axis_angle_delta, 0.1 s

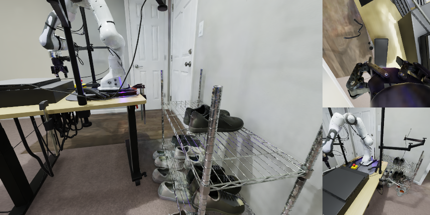R -455 321 106, 2 -1 -100, -39 -92 0, 87. Camera -47 -1039 217, 34 88 -33, 93 -36 -1

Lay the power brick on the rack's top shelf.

position: -0.4 0.4 -5.5; rotation: 0.22 0.84 0.50 1.1; gripper: 8.7
